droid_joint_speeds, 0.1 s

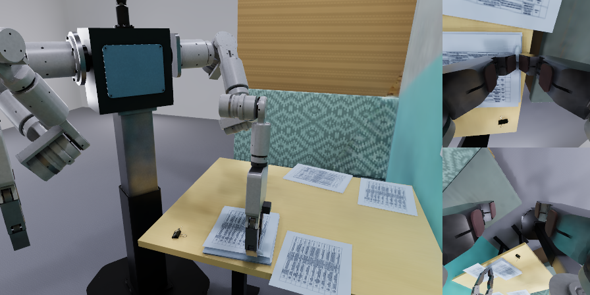R joints 152 -107 -63 -100 123 -142 -140, 355 -435 200, 0 2 -100, -100 3 0, 101. L joints -131 -102 136 -70 -22 101 -90, 585 139 31, 6 -8 -100, 62 -78 10, 15. Torso joints 324. Base. Head 16 52. Camera 1200 -402 672, -77 53 -34, 57 82 0

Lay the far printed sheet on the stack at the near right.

[0.00, 0.00, 0.00, 0.00, 0.00, 0.00, 0.00, 0.00, -0.08, 0.00, 0.03, 0.26, -0.01, -0.18, -0.01, 0.85, 0.000, 0.000, 0.000, 0.00, 0.00, 0.00]
